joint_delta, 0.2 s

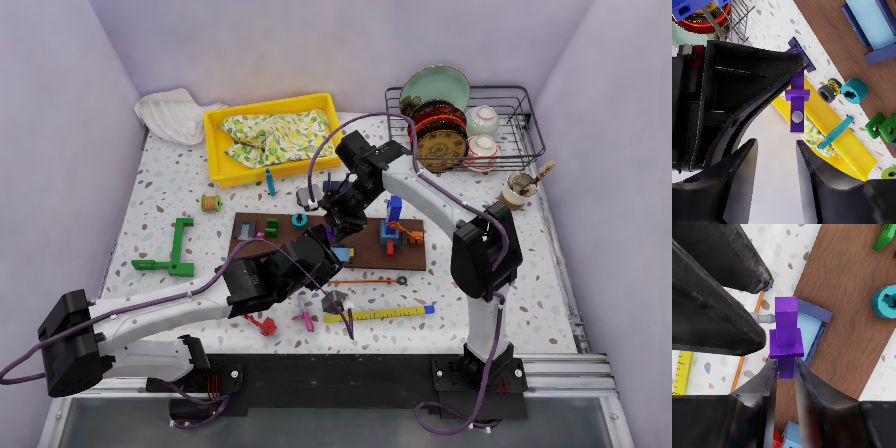R joints 36 114 99 -65 -41 -68, 277 6 133, -28 61 -74, 94 34 -8, 12. L joints -63 69 47 -17 -22 93, 244 41 192, 66 -47 -59, -26 59 -76, 32. Camera -159 8 966, 49 -1 -87, 0 -100 1

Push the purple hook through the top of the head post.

R500500500500500500488 L508525479540505489499
